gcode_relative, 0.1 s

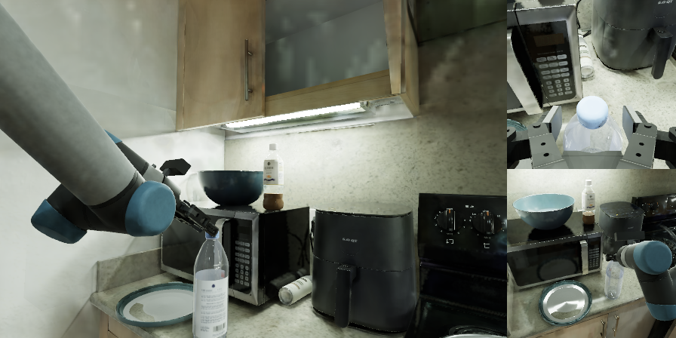R 484 67 262, 74 -33 -59, -40 -91 0, 56. Camera -25 -314 368, 89 45 5, 45 -89 1

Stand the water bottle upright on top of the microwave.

G91 G1 X3.2 Y-1.5 Z-2.7 A0.0 B0.0 C0.0 S55.9
